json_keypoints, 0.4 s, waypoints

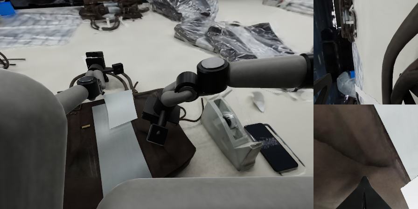R 358 59 50, 2 28 -96, 19 94 28, 0. L 703 306 72, 97 13 -22, -22 -3 -98, 90. Base. Camera 62 59 452, 70 -2 -71, -2 -100 1
{"right": {"points": [354.6, 25.0, 164.9, 355.6, 49.4, 47.0, 359.5, 68.2, 52.6]}, "left": {"points": [587.2, 290.9, 97.9, 691.4, 304.7, 18.1, 715.2, 308.2, 125.4]}, "base": [0.0, 0.0, 0.000]}

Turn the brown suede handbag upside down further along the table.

{"right": {"points": [353.9, 24.7, 164.2, 352.8, 47.4, 46.0, 356.6, 66.3, 51.3]}, "left": {"points": [591.4, 292.6, 112.0, 698.4, 308.3, 36.6, 718.0, 310.8, 144.1]}, "base": [0.0, 0.0, -0.001]}
